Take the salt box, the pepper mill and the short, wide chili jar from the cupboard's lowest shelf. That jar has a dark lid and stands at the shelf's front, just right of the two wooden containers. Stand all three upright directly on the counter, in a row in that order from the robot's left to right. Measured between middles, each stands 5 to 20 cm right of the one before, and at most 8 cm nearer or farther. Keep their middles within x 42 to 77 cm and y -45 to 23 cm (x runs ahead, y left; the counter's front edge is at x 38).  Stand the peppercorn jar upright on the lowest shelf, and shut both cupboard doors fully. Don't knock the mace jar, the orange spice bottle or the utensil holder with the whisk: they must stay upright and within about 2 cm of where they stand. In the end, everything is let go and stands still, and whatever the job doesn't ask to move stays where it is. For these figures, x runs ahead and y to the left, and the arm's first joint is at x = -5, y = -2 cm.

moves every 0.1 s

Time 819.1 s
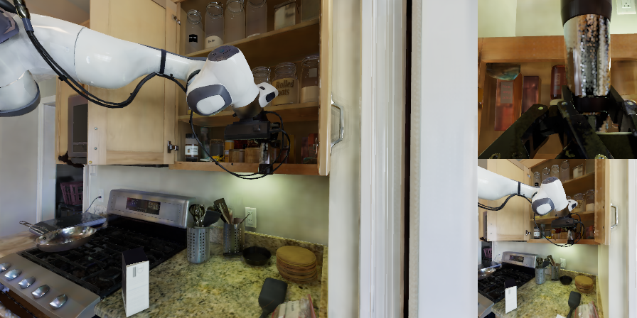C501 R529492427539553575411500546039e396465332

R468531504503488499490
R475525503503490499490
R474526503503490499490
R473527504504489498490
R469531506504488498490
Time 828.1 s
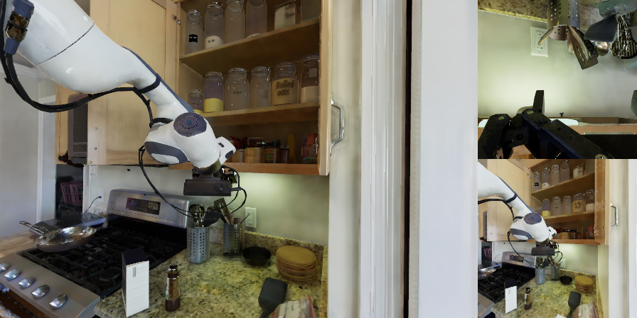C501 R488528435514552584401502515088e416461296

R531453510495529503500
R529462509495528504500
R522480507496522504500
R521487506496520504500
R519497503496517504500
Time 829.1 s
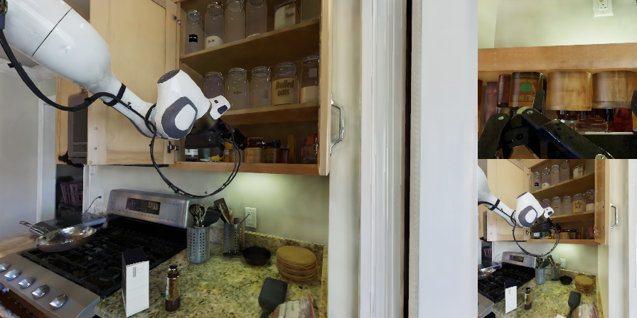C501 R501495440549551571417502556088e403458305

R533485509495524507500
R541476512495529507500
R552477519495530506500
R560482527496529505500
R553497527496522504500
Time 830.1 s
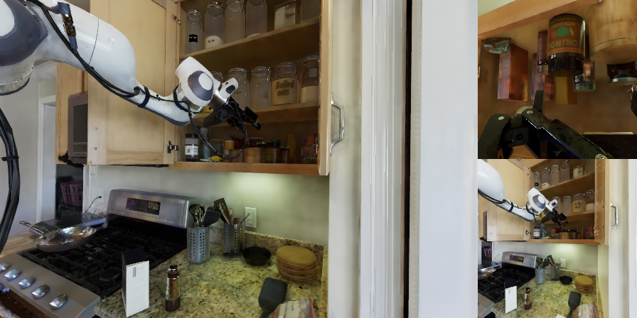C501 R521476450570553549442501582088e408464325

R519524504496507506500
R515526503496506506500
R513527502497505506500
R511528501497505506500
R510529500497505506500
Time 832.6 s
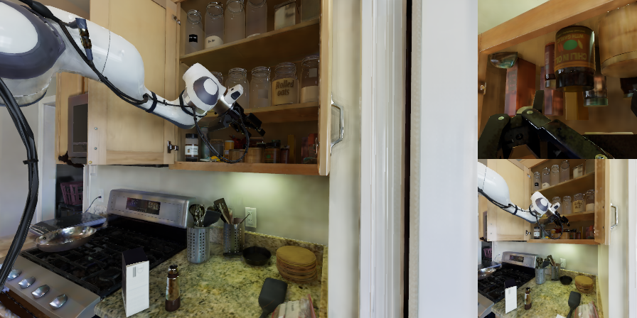C501 R525482450570558543447500585088e410467330

hold
hold
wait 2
R511506507500497500500
R523512513500495500500
R532515518500495499500
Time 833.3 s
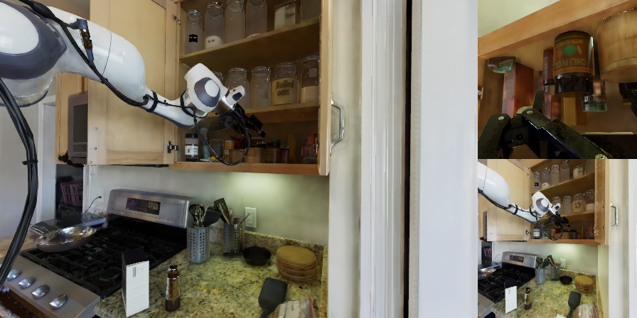C501 R526484451567560544445499584088e411467331

R539513523500496497500
R534507524501497496500
R531503526501498496500
R527500525502499496500
R526498524502499496500
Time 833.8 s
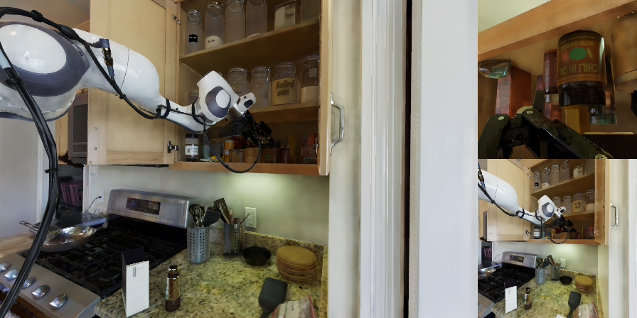C501 R534489455566560546443499582088e416472337

R522498520501500497500
R521498518501500497500
R519498517
R517499516
R517500515
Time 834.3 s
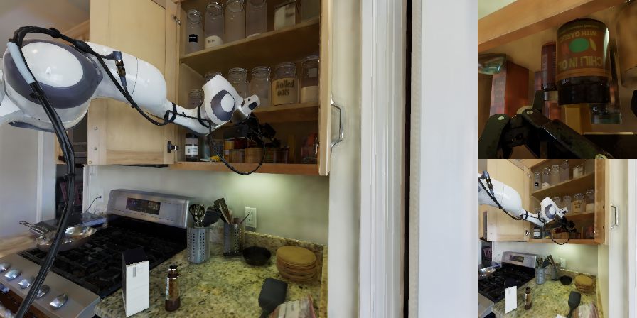C501 R538489458566558547443499582088e419476342

R516501514
R516501514
R514500512
R511500511
R509499509
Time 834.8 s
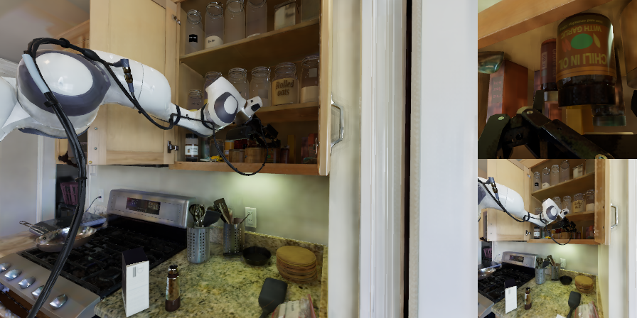C501 R541490460567558547443499582088e421479344

R507499508
R507499508
R507499507
R506498507
R505496506
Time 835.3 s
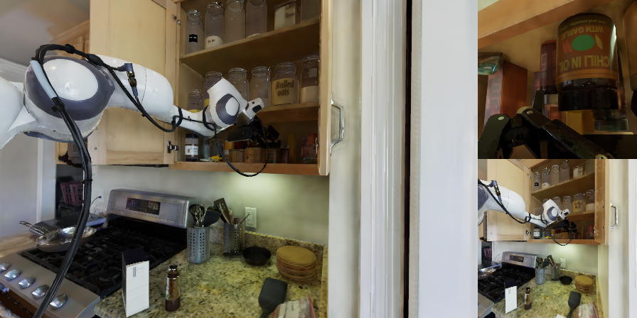C501 R542491461567559546443500582088e422480345

R502494504
R500495502
R499496500
R499497499
hold
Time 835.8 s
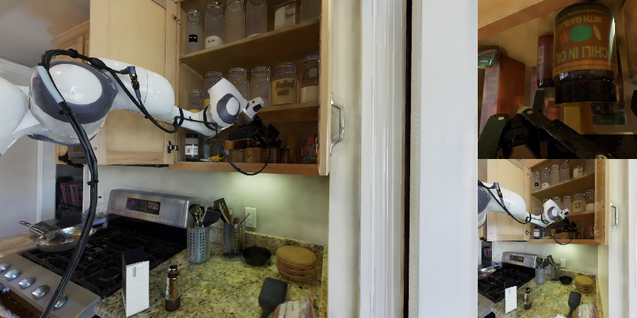C501 R543489462567557547443500582088e423482346

hold
hold
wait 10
R499501499500500500460
R499501499500500500460
R499501499500500500460
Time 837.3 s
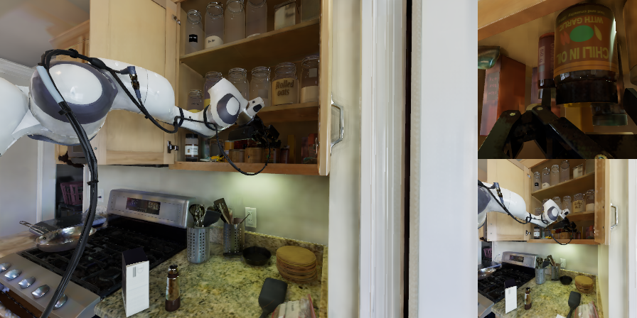C501 R543490462567558547443500582071e423482346

R499500499500500500460
R499499499500500500460
R499500500500500500460
R499500500500500500460
R499500500500500500460
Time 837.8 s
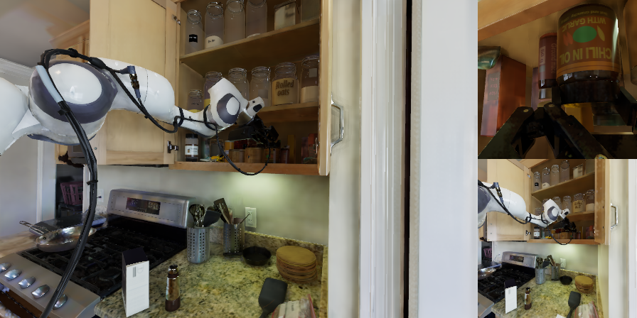C501 R543490462567558547443500582059e423481346

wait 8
R500490499
R499480498
R493476485
R488472472
R486473467
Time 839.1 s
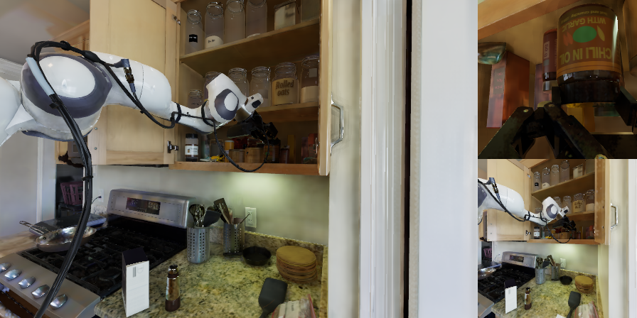C501 R541486458567558546443500582059e421478343

R481480459
R479486455
R477490452
R480493462
R477497463502497498490
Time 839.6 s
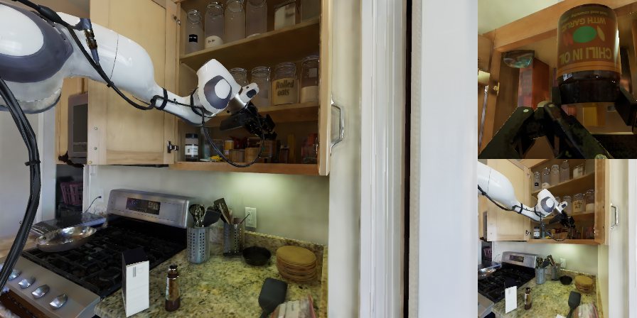C501 R536483445567560545443501582059e413468332

R475500464503495498490
R472502461503494498490
R477499469503495498490
R475507479503490498490
R474515489503486497490
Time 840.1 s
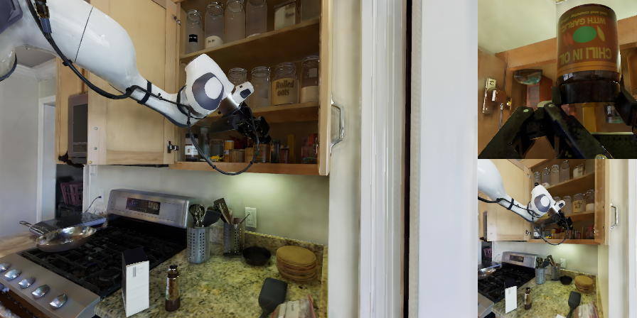C501 R527489432562560550437500578059e407461317

R475520495503484497490
R476525500503482497490
R478525503503481497490
R481520504503482497490
R483519505503482496490
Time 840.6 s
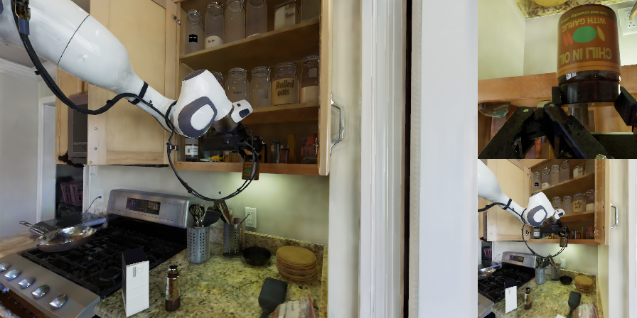C501 R518506433548561563421499561059e406460312

R484519505503482496490
R486515505504483495490
R487517506504483495490
R487518507503482495490
R488517507502483496490
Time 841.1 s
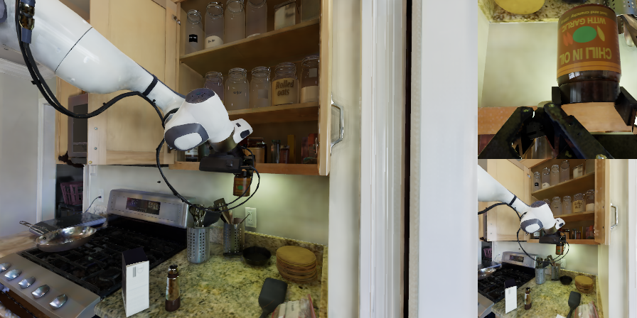C501 R509520434532560574409498541059e405460313

R489518508502483496490
R490521508502483497490
R491522509502483497490
R492525507502484497490
R493526505502485497490
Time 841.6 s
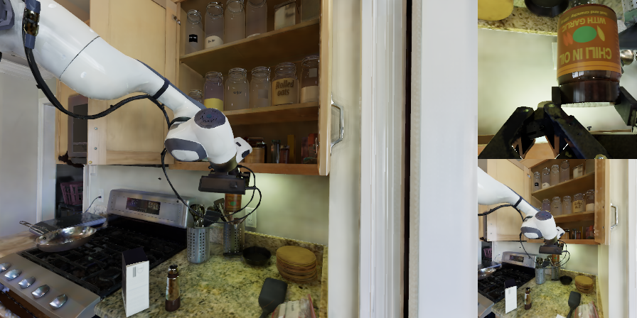C501 R501533434515559579402498521059e406460315

R493528503502486497490
R499519503502490497490
R500519501502490497490
R499521500503490497490e510505509
R498526498503489498490e511505510
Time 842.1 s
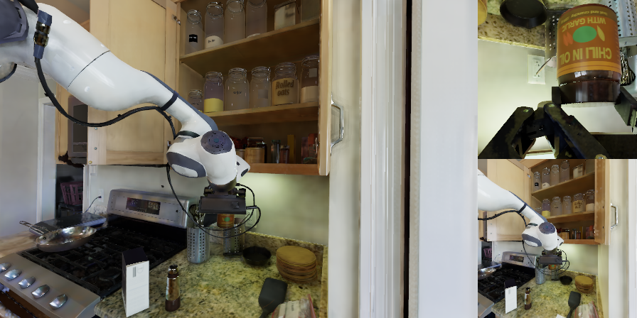C501 R494547434502559580400498504059e407462318

R501519498502492498490
R501521496502493498490
R499523496503493498490
R496527495503492499490
R500521496502494499490
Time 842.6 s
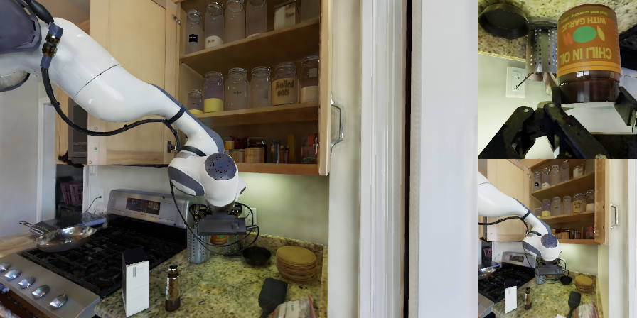C501 R488562430492559580400499491059e410463321

R501523495502494499490
R501524495502494499490
R499529494503493499490
R502523495503495499490
R502525495502495499490
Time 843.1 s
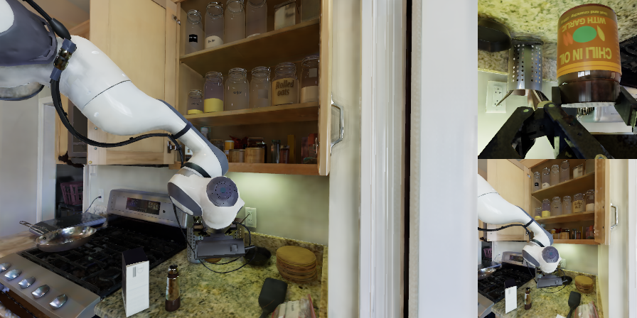C501 R483575425484559579402499481059e412465326

R502527495502495499490
R500531495502494499490
R503525497502496499490
R504528497502496499490
R505530498503497499490
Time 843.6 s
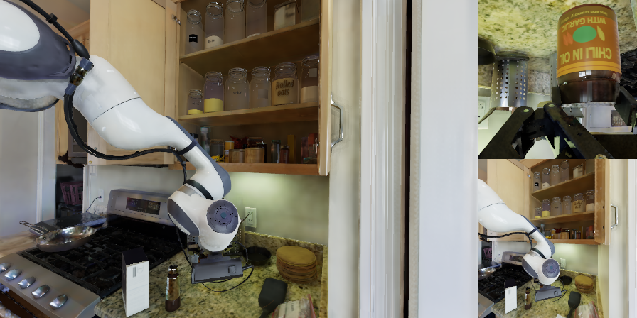C501 R478588421478559578403499474059e415468331

R504535498503496499490
R507528499502497500490
R509531501
R512533504
R514534507
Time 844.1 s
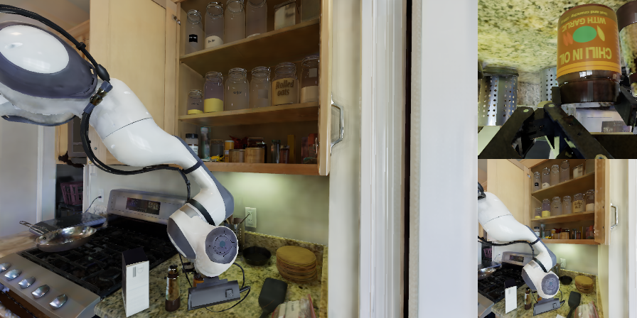C501 R475600419475559577405499470059e418473337

R515531508503500499490
R517527509
R519522510
R520518511
R519514511
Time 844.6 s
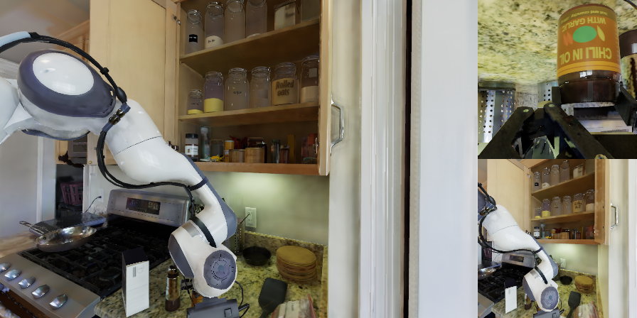C501 R474613418475559577405499469059e422479344

R519511511
R518507511
R518506511
R517505510
R517506510
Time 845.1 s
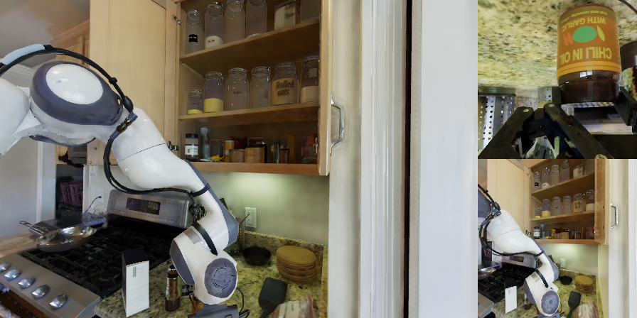C501 R474617418475559576405499469059e424482346

R517506509
R517504510
R517502509
R516502508
R516502508
R516502508
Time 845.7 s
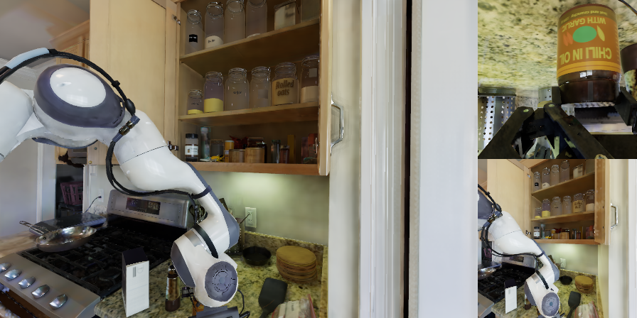C501 R475618419475558577405500469059e425483347

R516502508
R514502506
R510502504
R505502502
R501502501
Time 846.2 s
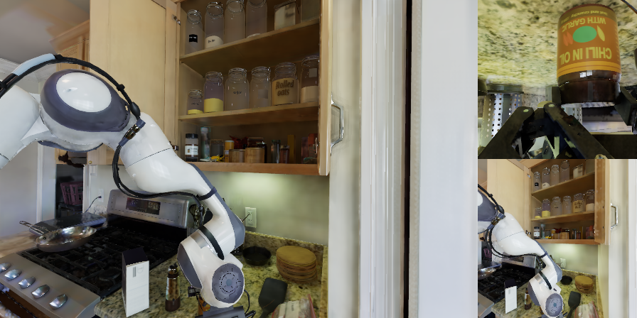C501 R479618421476557579405501470059e427485348

R499502500
R498502499
R498502498
R498502498
R498502498499500501530
R499501498499500501530
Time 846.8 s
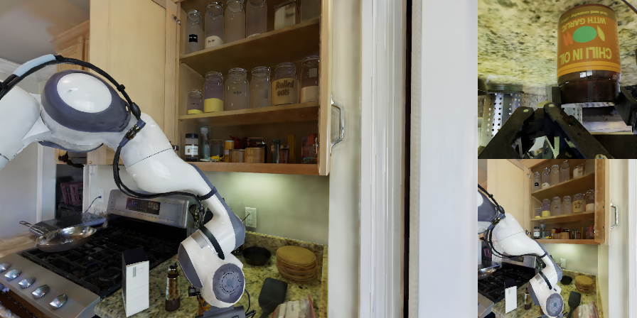C501 R479618421476557579405501470063e427485348

R499501498499500501530
R500499499499500500522
R506483484499500500514
R511468469500500500505
R517449458500504500500
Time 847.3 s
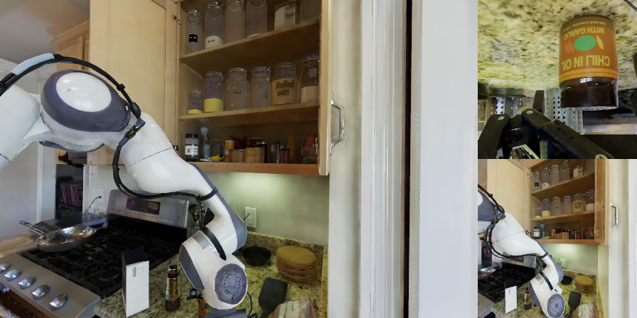C501 R482617417476559577405500470088e427484346

R518432453501507501500
R508440464502506501500
R504436469502508501500
R502435471501510501500
R502441473500510501500
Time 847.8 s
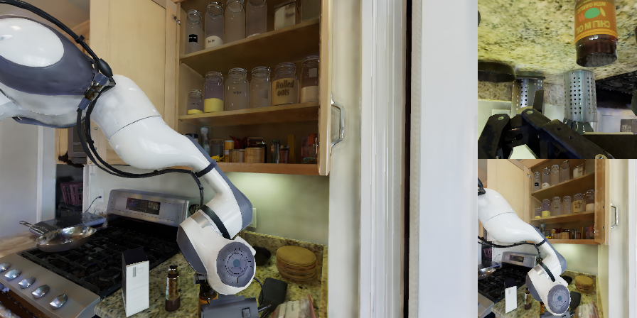C501 R490598406484558580402500481088e423473334

R501445475500509500500
R495461481500506500500
R491477487499503500500
R489489491
R490495493
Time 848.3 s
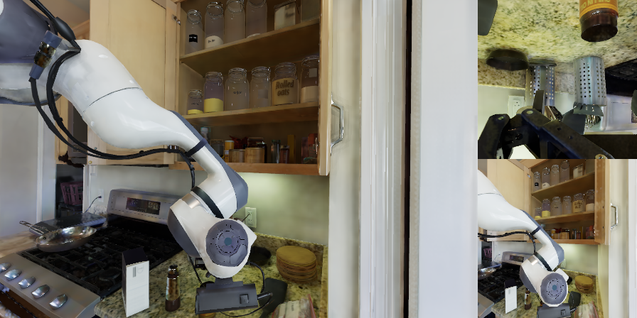C501 R492587402490557582401501487088e418466324

R491497494
R493496494
R494494495
R496494496
R498495498
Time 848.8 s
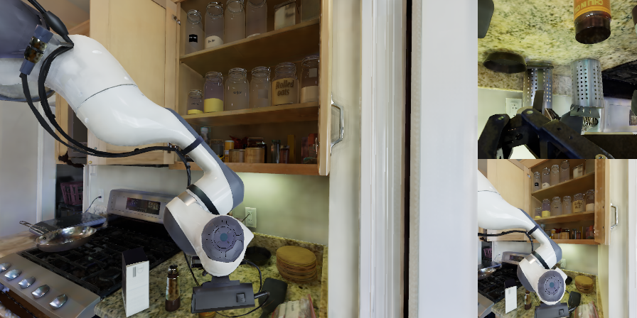C501 R490587401489558581401500487088e417465322

R499497499
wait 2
R501502501
R501502501
R501502501
R502502500
R502502500
R502502500
R502502500
R502502500
R502502500
R502502501
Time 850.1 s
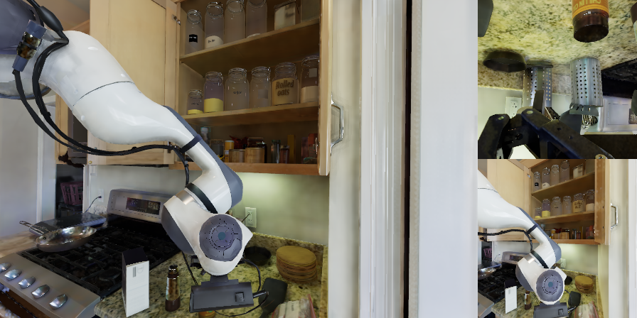C501 R489586400490558581401500487088e416465321

R502501501
R502500501
R502500501
R502499502
R501499501
hold
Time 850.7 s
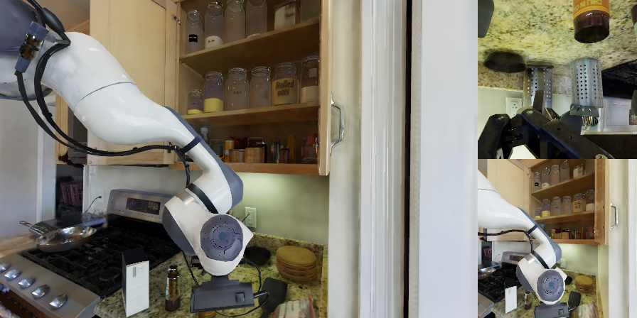C501 R490586400490558581401500487088e416465321

hold
R511483487501504501460
R523466473501508501460
R532450461501512500460
R535437454502514500460
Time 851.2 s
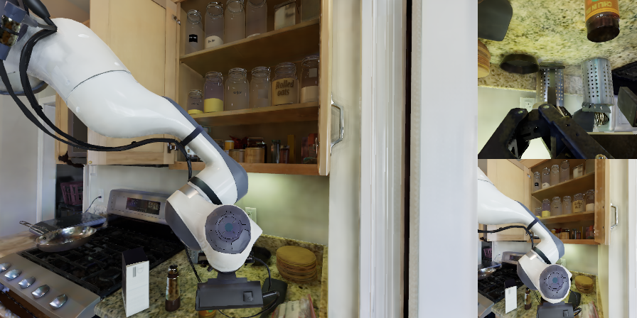C501 R498580394495560580400500494062e415463317

R533431452503514500460
R529431452503514500460
R526435451503513500460
R524439451503512500463
R525443451502511501472
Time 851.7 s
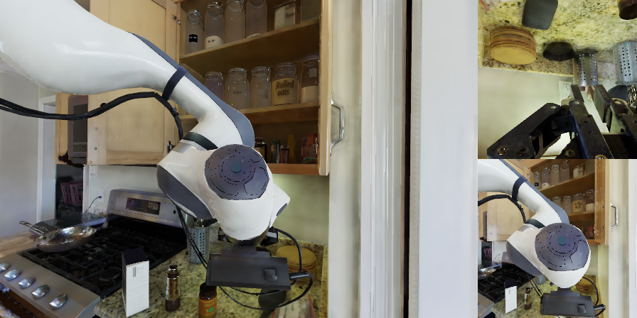C501 R514557375510559580401501512016e408459299

R526444450502510501482
R529446450502510501491
R530447451502509500500
R530448451502507501500
R530449452502506501500
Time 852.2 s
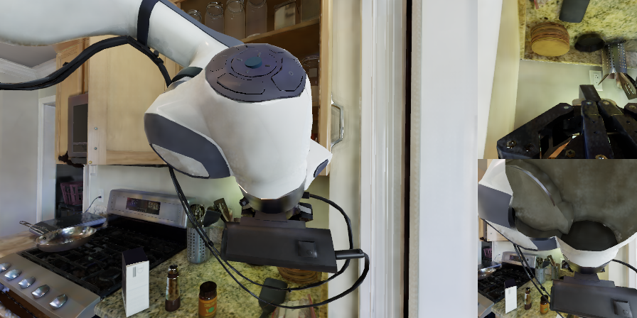C501 R528538355522558578403502526002e403458289

R530450452502505502498
R531451452502505502498
R537452459501504502498
R544453467501503502498
R553458487
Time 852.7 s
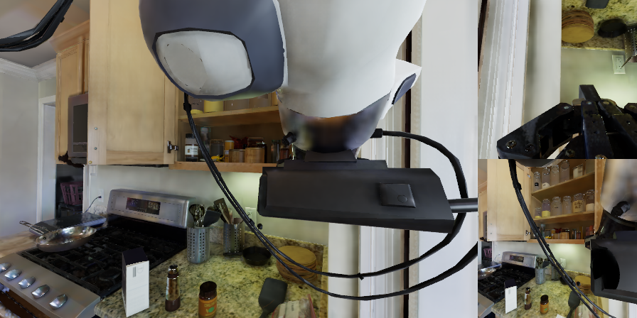C501 R542518337529556578406502534002e405459289

R561462504499499503498
R546475527498499503498
R529487542497498502498
R512495545498498502498
R489495540
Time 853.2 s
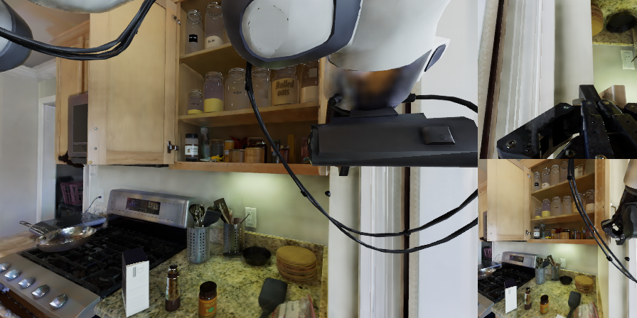C501 R554510346528559576406501534002e415461301

R474494530
R462495524
R450495525504500500498
R442495531505499500498
R438495535505499501498
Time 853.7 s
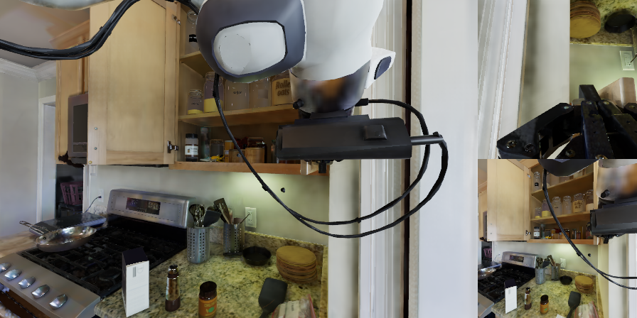C501 R546509353530560574407502536002e408459295

R448496529505498501498
R450497531504499501498
R452498533503499500498
R451500536
R457500533
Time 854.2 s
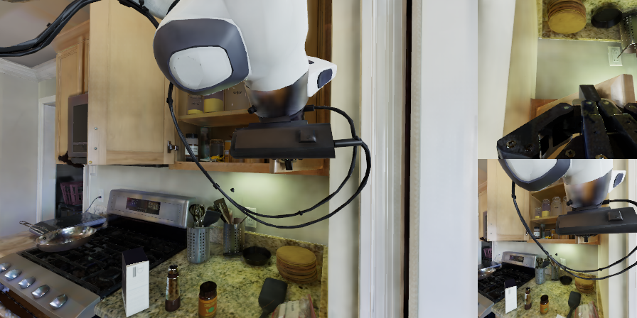C501 R532508362529559575407501536002e398458285

R459500536
R461500538502501500498
R460500542
R466501536
R469501539
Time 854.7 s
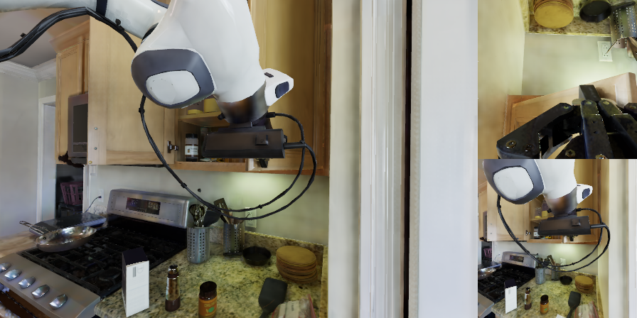C501 R521507375530558576407501536002e393459281

R471502540
R469504541501501501498
R472505533
R473505534
R475505536
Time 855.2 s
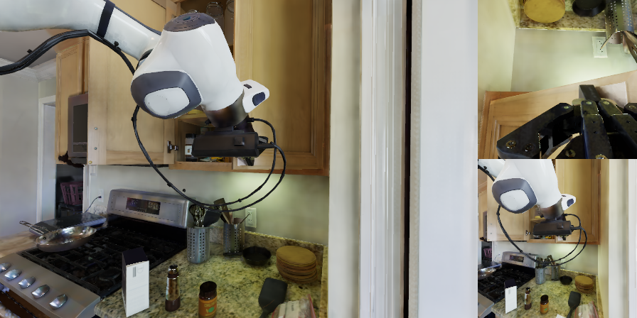C501 R513507389531558575407501537002e392458283

R476505541
R479506536501501501498
R482507539
R485507542
R487506546
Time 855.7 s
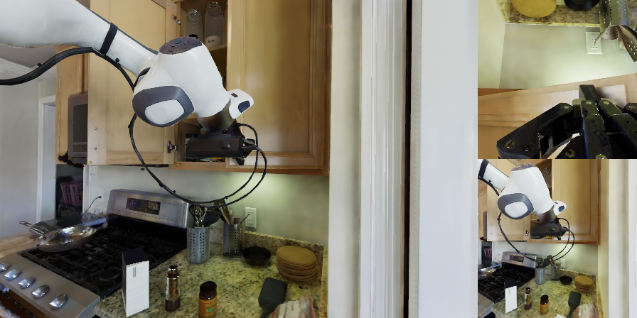C501 R507507402532558575408501538002e393458287

R491505540
R495503544501501501498
R498503546
R499502551
R500503544501502501498
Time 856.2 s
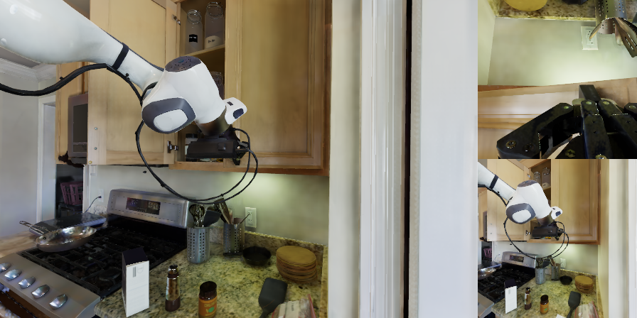C501 R504508417532558575408501539002e396457296

R503503546
R505503548
R507502551
R507502541
R509503542
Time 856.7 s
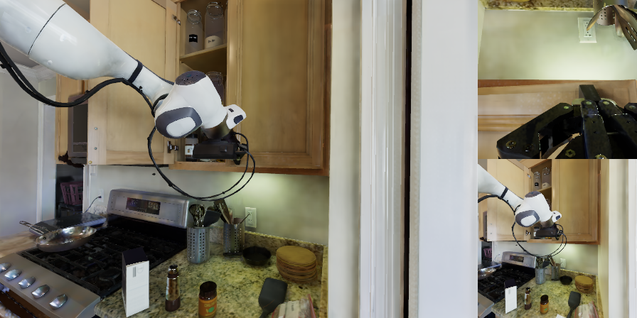C501 R505508432532557575408500540002e401458306

R511503541500502500498
R511502541
R510502535
R509502531
R509502526
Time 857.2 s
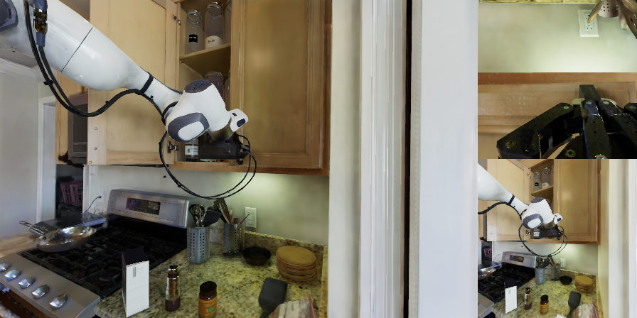C501 R507508444534557575409500541002e405460315

R508502522
R507502519
R506503517
R504503512
R503503511
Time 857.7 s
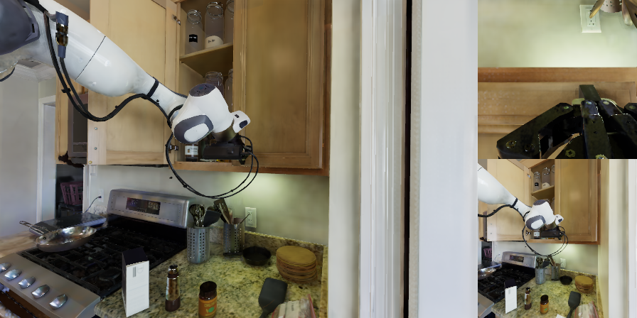C501 R509508449534557575409500541002e407462320

R503503511
R502502510
R503503511
R503503512
R502503510
